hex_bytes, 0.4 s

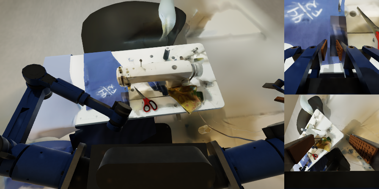R 532 540 229, -10 85 52, 74 41 -53, 75. L -129 853 264, -6 85 52, 99 0 11, 22. Camera 888, 0 93 37, 100 0 0

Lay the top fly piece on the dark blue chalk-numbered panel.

8008008008008008000008848036F78058187FE001
